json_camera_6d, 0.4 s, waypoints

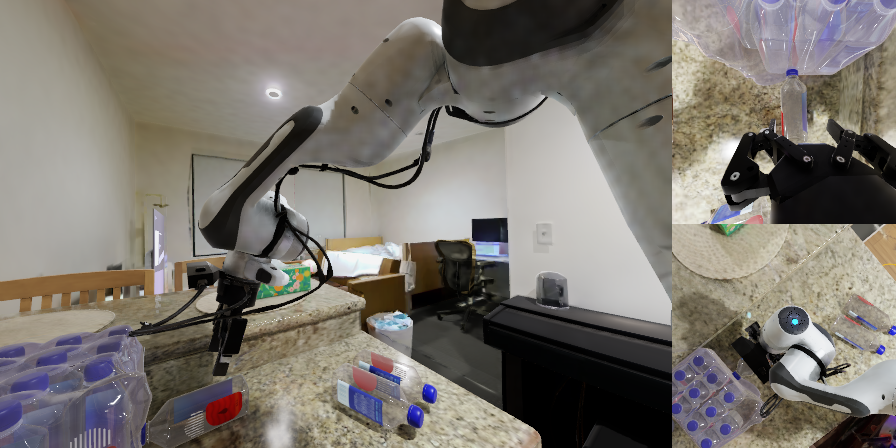R -231 267 456, -25 95 -18, -55 1 84, 88. Camera 363, -2 -100 2
{"arm": {"position": [-0.231, 0.267, 0.456], "rotation": [-0.798, -0.306, -0.518, -0.548, 0.014, 0.836], "gripper": 0.088}}

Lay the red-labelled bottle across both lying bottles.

{"arm": {"position": [-0.234, 0.257, 0.450], "rotation": [-0.779, -0.337, -0.529, -0.570, 0.032, 0.821], "gripper": 0.088}}
